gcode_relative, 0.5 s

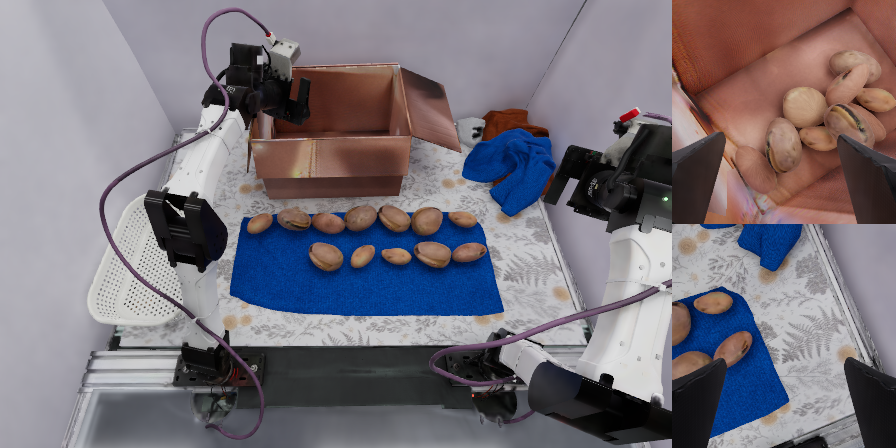R 246 -410 308, 69 -28 -67, -39 -92 -1, 84. L 561 141 269, 74 -44 -51, -51 -86 -1, 84. Camera -126 23 852, 51 2 -86, 0 -100 -2

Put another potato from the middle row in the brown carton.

T1 G91 G1 X0.0 Y0.0 Z0.0 A0.0 B0.0 C0.0 S84.2
T2 G91 G1 X1.1 Y-0.4 Z-0.7 A0.1 B0.1 C0.2 S84.0
